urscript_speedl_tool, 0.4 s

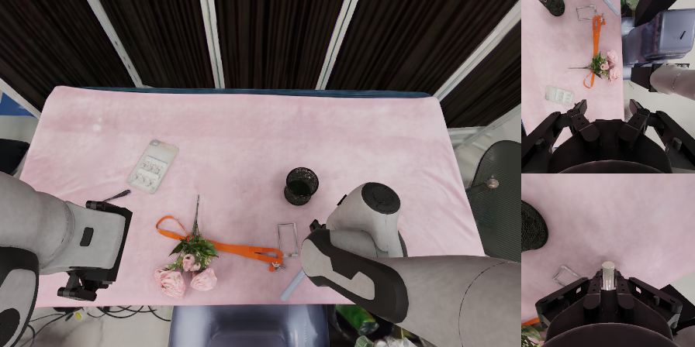R 183 795 105, -10 99 -13, 75 -1 -66, 18. L -253 515 55, 0 100 -2, -7 -2 -100, 85. Camera 829, 1 93 38, 100 -1 0

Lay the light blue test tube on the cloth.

speedl(in_tool([0.001, 0.000, 0.000, 0.00, 0.00, 0.00]), a=5) # right
rq_move(254) # right
speedl(in_tool([0.000, 0.000, 0.000, 0.00, 0.00, 0.00]), a=5) # left
rq_move(0) # left
